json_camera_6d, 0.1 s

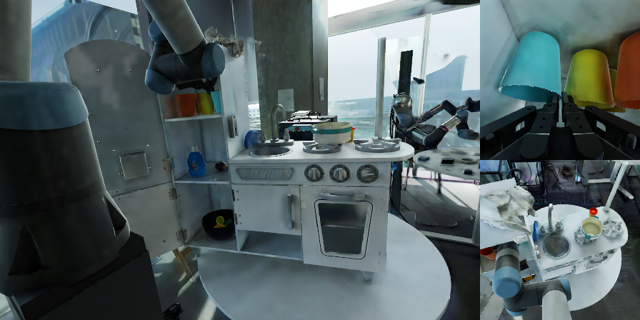R -113 -267 887, 33 28 90, -94 15 29, 3. Camera 646, -10 -96 -24
{"arm": {"position": [-0.113, -0.267, 0.887], "rotation": [0.050, 0.947, -0.317, -0.944, 0.148, 0.295], "gripper": 0.003}}

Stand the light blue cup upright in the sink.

{"arm": {"position": [-0.120, -0.273, 0.873], "rotation": [0.047, 0.947, -0.318, -0.944, 0.146, 0.296], "gripper": 0.000}}
